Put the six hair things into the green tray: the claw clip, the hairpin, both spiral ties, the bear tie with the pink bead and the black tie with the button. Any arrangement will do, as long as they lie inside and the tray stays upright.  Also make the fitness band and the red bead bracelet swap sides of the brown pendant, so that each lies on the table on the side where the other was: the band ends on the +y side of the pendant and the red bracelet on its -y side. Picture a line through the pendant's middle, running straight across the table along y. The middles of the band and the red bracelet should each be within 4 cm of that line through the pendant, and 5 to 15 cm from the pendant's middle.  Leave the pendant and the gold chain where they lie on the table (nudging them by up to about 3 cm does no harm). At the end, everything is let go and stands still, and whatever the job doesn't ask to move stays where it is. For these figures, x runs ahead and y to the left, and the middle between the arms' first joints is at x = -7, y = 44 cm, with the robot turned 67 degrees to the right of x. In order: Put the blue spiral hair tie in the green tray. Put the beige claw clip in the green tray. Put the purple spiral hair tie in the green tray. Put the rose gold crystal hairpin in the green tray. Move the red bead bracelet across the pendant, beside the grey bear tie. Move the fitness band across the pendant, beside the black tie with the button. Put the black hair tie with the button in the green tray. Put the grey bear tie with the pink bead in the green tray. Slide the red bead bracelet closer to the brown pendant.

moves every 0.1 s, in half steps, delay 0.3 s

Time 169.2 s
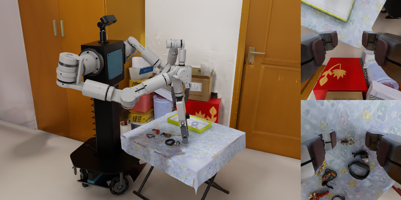C520 R556715648517598498483501402082e469631614 L557693764500600500407500537071e538641816

R500506500
R500506500
R500504500
R500504500
R499506498
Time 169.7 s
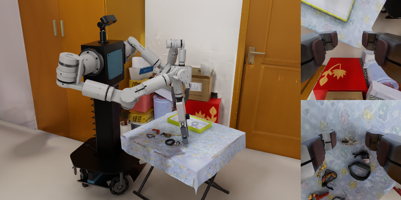C520 R556716648517598498483501402082e468631614 L557693764500600500407500537071e538641816

R500506500
R500506500
R500504500
R500504500
R500504500
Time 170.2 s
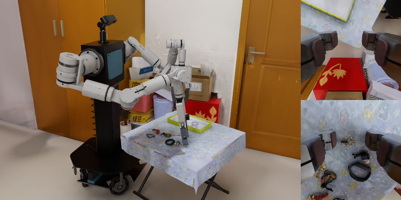C520 R556717648517598498482501402080e468632614 L557693764500600500407500537071e538641816

hold
hold
hold
hold
hold
